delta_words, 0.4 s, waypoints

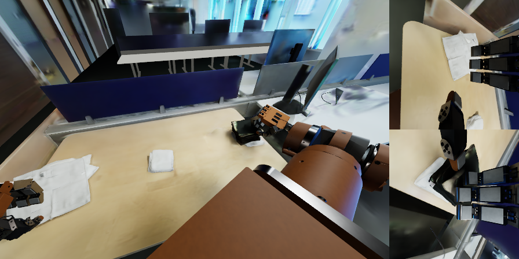R 433 606 704, -5 98 19, -3 19 -98, 7, tips -133 -60 124, -121 -81 109, -83 -95 108, -64 -121 98. L -553 509 153, 1 100 0, -88 1 48, 59, tips -133 58 130, -152 124 128, -127 151 128, -102 175 116. Base. Head -40 41. Camera 740, 0 65 76, 100 0 0

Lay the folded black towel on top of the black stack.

R right 0 open 15t501500500i494494508m487487511r487486509 L right 0 close 1t500500500m500500500r500500500 B500500500
